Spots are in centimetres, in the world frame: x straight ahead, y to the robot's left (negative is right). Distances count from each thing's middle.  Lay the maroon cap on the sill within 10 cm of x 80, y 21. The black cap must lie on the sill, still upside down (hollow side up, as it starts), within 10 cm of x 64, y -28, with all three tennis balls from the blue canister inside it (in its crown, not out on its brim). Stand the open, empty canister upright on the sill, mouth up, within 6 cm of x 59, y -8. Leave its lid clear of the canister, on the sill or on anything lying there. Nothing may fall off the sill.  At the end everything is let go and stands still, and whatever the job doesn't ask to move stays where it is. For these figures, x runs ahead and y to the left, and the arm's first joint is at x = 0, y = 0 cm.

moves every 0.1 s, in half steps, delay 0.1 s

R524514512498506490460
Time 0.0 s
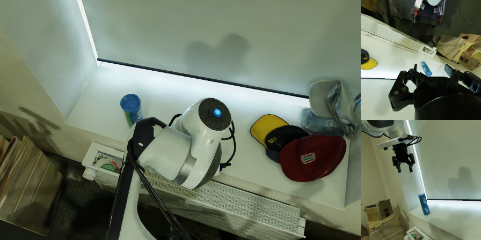C562 R488713344471594517405473485088e466657220

R546528524498512482460
R570542536498516473460
R582550542496520469467
R583552543496522466477
R585550544495522465487
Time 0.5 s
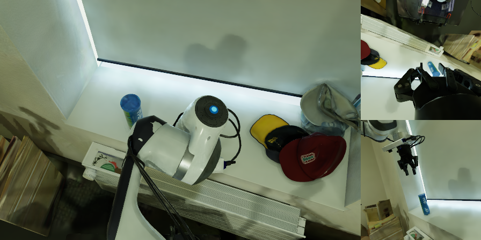C562 R497719348482597518402484492050e465655224

R585548544495522465500
R585548544495522465500
R586548543496522466500
R586548543496522466500
R586546543496520466500
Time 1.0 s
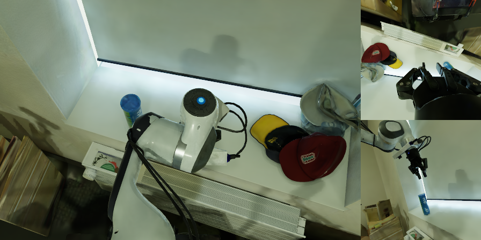C562 R513729357507599515400506506042e463651236

R586546543496520466500
R585546544496520466500
R586544546496522466500
R588544547498522465500
R589540551498522465500
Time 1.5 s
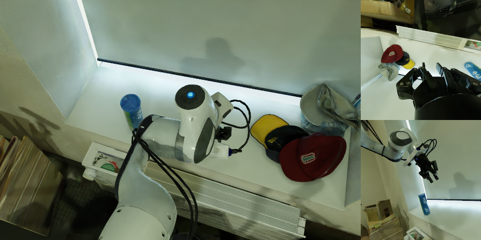C562 R526738362526596511404524517042e463649247

R589540551496520466500
R589540554496520466500
R591540555496520466500
R591540555499520466500
R591540558499520466500
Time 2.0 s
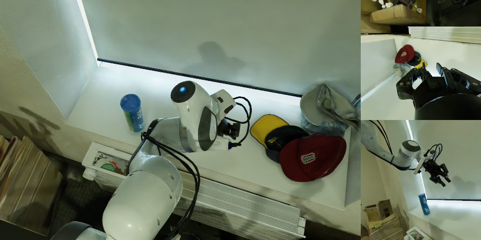C562 R542747370548587502416546528042e466650265

R591540558499520466500
R589540560499520466500
R591540561499520466500
R594540558499520466500
R594538555496522466500
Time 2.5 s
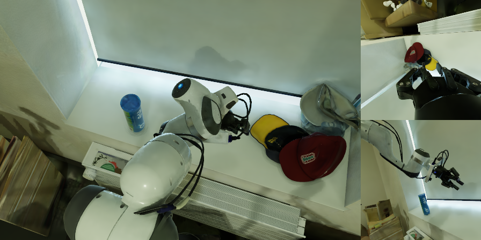C562 R555755377563577496429560536042e470654281

R595538551496522466500
R596536552496522463500
R596534552496522463500
R594534555495522462500
R592534557495522462500
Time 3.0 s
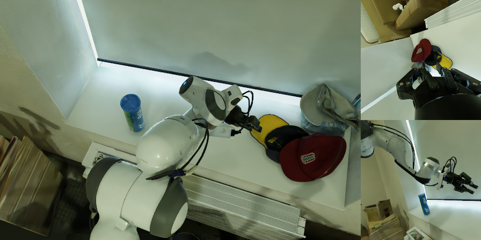C562 R571765385576563484448574543042e475665301

R592534557496520460500
R592538554496520460500
R592540551496520460500
R591542550495520462500
R569528543496514469500
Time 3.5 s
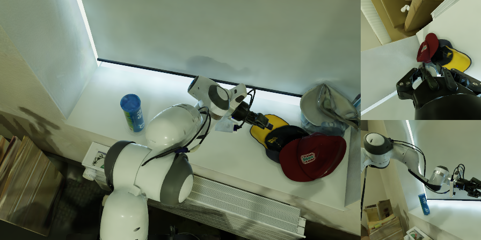C562 R584774390583549474467582546042e479681317

R565536536496512472500
R563540527498512473500
R563544518498512473500
R558544517498512476500
R550540511499510480500
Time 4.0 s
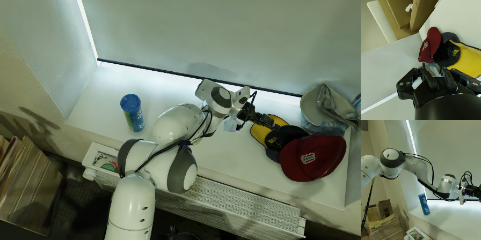C562 R595783394587536466482587546042e482699327

R538534509501508484500
R531524505503508489500
R524516504501506490500
R521510501501506493500
R518510501501506493500
